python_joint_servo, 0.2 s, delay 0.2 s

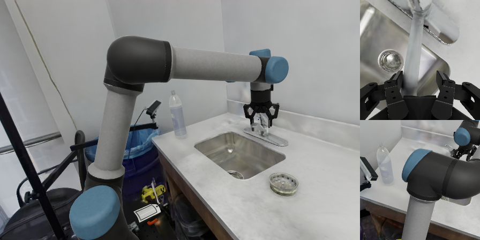R joints -189 -64 78 -104 -90 -42, 680 33 128, 1 0 -100, 55 -83 0, 55. Camera 71 -441 452, 41 85 -33, 86 -48 -16
arm.servo_j([-3.293, -1.118, 1.354, -1.812, -1.568, -0.735])
arm.gripper.move(0.055)

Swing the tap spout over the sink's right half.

arm.servo_j([-3.304, -1.100, 1.334, -1.806, -1.568, -0.802])
